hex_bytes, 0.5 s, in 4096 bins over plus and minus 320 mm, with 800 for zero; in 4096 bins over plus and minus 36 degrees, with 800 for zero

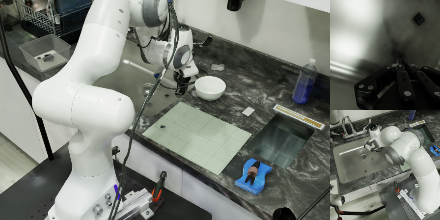R 84 962 1253, 4 100 -2, 34 0 94, 6. Camera 830, 1 63 78, 100 -1 0

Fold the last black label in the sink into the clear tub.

8E37C268882782C756FEB
